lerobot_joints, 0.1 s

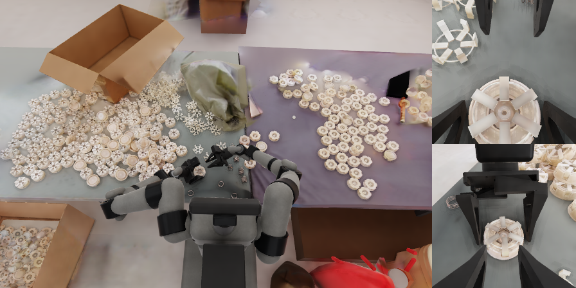R joints -40 21 -65 -62 26 -21 -63, 400 74 71, -34 83 -43, 93 37 -2, 31. L joints -12 65 -48 -108 25 2 -24, 380 126 12, 33 -71 -62, -90 -43 0, 76. Camera -188 19 1233, 52 1 -85, 3 -100 0
{"right_j1.pos": -40.1, "right_j2.pos": 20.6, "right_j3.pos": -65.2, "right_j4.pos": -61.8, "right_j5.pos": 25.6, "right_j6.pos": -21.3, "right_j7.pos": -63.4, "right_grip.pos": 34, "left_j1.pos": -12.3, "left_j2.pos": 65.0, "left_j3.pos": -47.9, "left_j4.pos": -108.5, "left_j5.pos": 24.7, "left_j6.pos": 1.6, "left_j7.pos": -24.0, "left_grip.pos": 84}

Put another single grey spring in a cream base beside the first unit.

{"right_j1.pos": -43.0, "right_j2.pos": 27.2, "right_j3.pos": -68.6, "right_j4.pos": -67.9, "right_j5.pos": 28.2, "right_j6.pos": -17.3, "right_j7.pos": -58.7, "right_grip.pos": 51, "left_j1.pos": -12.8, "left_j2.pos": 66.9, "left_j3.pos": -48.0, "left_j4.pos": -110.3, "left_j5.pos": 25.8, "left_j6.pos": 1.8, "left_j7.pos": -23.9, "left_grip.pos": 85}
